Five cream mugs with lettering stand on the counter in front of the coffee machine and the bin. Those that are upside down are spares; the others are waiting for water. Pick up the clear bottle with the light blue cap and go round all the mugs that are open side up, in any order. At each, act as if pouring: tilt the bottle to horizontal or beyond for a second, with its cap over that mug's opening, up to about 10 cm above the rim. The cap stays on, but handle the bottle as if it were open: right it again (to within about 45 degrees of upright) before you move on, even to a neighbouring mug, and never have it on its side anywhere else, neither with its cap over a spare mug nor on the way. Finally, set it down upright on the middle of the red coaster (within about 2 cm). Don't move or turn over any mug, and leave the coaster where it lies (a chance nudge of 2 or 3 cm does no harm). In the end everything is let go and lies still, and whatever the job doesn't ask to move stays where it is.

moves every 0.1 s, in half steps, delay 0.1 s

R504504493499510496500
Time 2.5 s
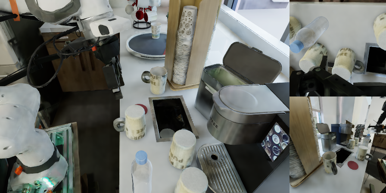C540 R478590361523594477495525597088e348537343

R508508486497522492500
R515514479497532486500
R521516470494540483500
R525516463491544480500
R527516462490548479500
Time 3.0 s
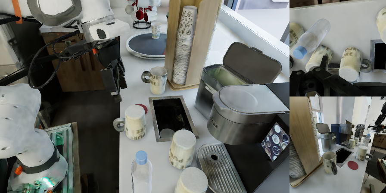C540 R480593359524593473514524596088e348537347

R528516460491548477500
R528518460491550477500
R528518460491550477500
R528518460490550479500
R528518460490550479500
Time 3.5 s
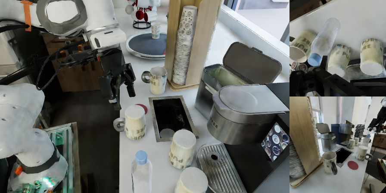C540 R483596354525590463542524588088e348537355

R528518460490550479500
R528518460491550477500
R528518460491550477500
R528520460490550479500
R527520462490550479500
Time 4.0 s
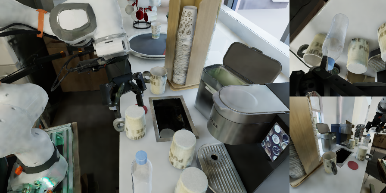C540 R486600347522585452572519566088e353535366

R527520462491550480500
R525520463491548480500
R525520463493548479500
R527518467491546480500
R524510476493534484500
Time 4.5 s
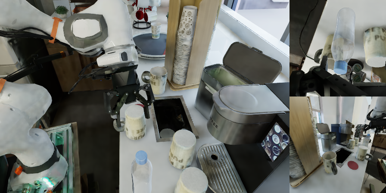C540 R489606341516581443591511540088e359534374

R523508480493530487500
R521504484496526487500
R521504484496526487500
R520500486496520490500
R518502487494520492500
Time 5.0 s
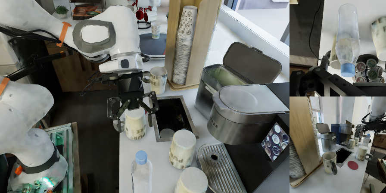C540 R490608338511579439597505524088e364533379

R518504487494520492500
R518506487496522490500
R517502489496516493500
R517498491496510496500
R517494494497506497500
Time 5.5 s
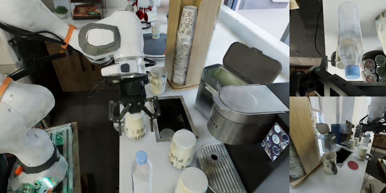C540 R490611337508578437599501513088e367532381

R517492497
R514492497
R514492497
R511494497
R508496497
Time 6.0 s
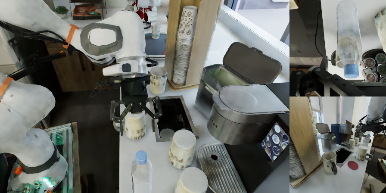C540 R491610336508577436599500512088e369532381

R504498499
hold
hold
hold
hold
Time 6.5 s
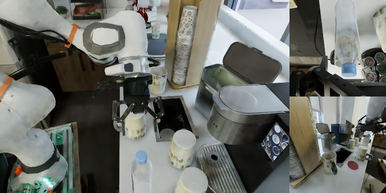C540 R492610336507577436599500511088e371531381

R497518489
R498536476
R500556463
R500574455
R500582449
R500584449
R500582452
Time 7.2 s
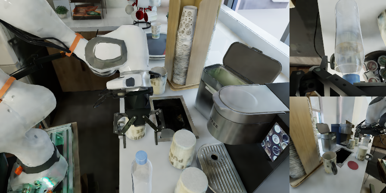C540 R493620329507576436599500511088e376529381

R498574456
R498558467
R498548473
R500542477
R498538479
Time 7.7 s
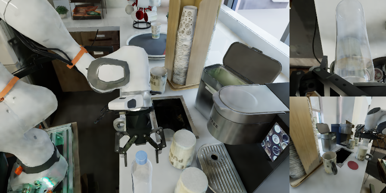C540 R494629323506577436599501511088e383527381

R497534480
R497530483
R497528486
R496526487
R496526487
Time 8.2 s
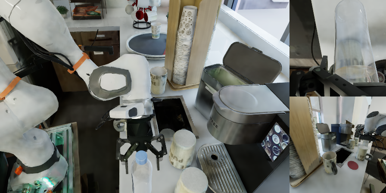C540 R494634320507577436599501511088e387526380

R494526486
R494522489
R493516493
R493512496499498499460
R494508497499498499460
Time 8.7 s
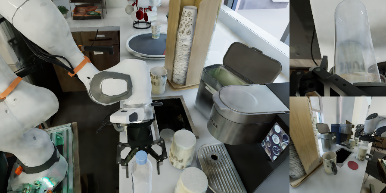C540 R494636318506577436599501511087e390525380

R494508497500498497460
R493508496501498499460
R493506496501500499460
R493504496500500500460
R493504496500500500460
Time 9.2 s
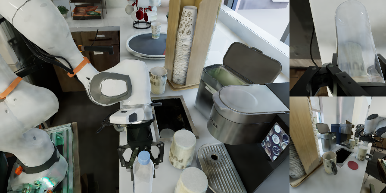C540 R494637318507577436599500512061e390526380

R494504497500500500460
R494504497
R494504497
R494504497
R494504497
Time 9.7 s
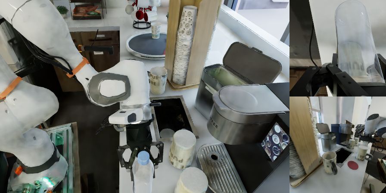C540 R494637318508576436599499512060e389526380

R494504497
R494504497
R496504499
R496504499
R496504499
R496504499
R496504499
R496504499
R496504499
R496504499
R496504499
R496504499
R496504499
R496486499
R496468499
R496444501
R500420506
R507392513
R517372517
R523358517499496496490
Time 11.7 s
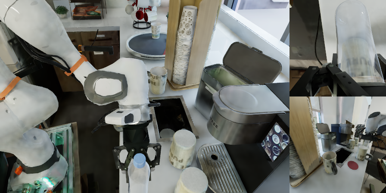C540 R491633315505577437600502510060e386526380

R526352514500496494490
R528354508504494493490
R528356503507494493490
R535366493514494491490
R541372484521496490490
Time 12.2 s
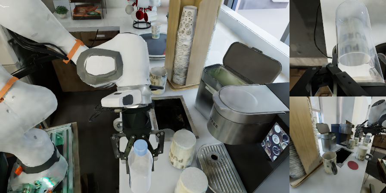C540 R493613312507578438600499510060e378528380

R549394470531496486490
R555414464535494484490
R552434476531494486490
R558450481531492486490
R559458488531492483490
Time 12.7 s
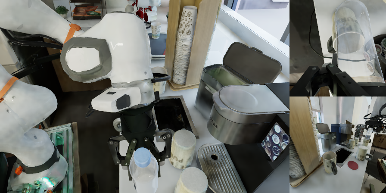C540 R496604303511586451599491507060e378526375

R559460491531492483490
R555458495527492484490
R555456498524492484490
R554456503523490483490
R551456505523490483490
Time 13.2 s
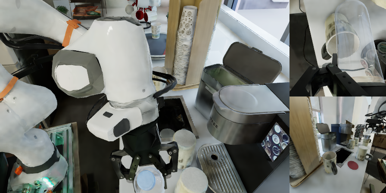C540 R500605298517593467599483504060e381523368

R550454504523492483490
R547452507518492484490
R548452508524492481490
R548454508530492479490
R545452511524492481490
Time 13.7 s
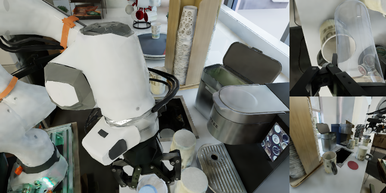C540 R501606296523595480597477501060e382522364

R544450510515492484490
R542450514507492487490
R543448520504492490490
R540448520503492489490
R540448517503492489490
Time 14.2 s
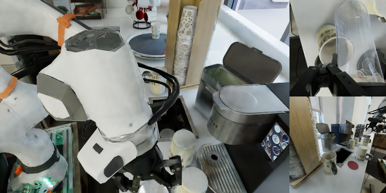C540 R502606295525596485597475500060e383522361

R533452513503492492490
R518468507501494496490
R506484503
hold
R496504501
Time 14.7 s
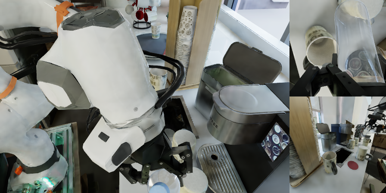C540 R507599297530594487595470504060e382522360

R496506501
R499504501
hold
hold
hold
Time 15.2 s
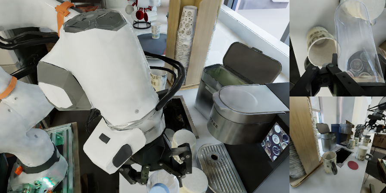C540 R507600297529595488596471503060e383521359

hold
R503510508511502494490
R506520517523502489490
R509530523534500486490
R509536525538500484490
R509540525541500481490
R509540528542500480490
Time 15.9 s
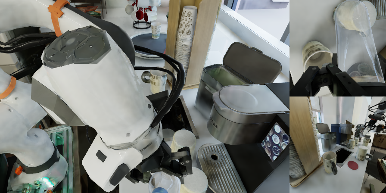C540 R509603301537593507593463496060e383521355

R507542527542502480490
R506542525542502480490
R504542524544502481490
R503542523545502480490
R502542521544502481490
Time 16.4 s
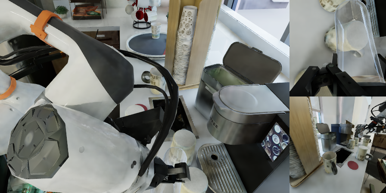C540 R511609306549581532587454484060e385520348

R500538517542502483490
R497532514532502487490
R497522514534502489490
R497516514538502487490
R499502513544502484490
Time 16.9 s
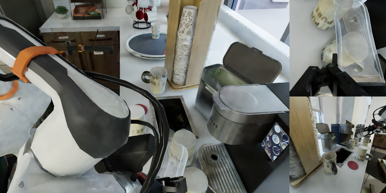C540 R512614308557565550582450473061e390520342

R500494506544502484490
R500488500542502486490
R501484499542500486490
R503490500528500491490
R503498500517500497490
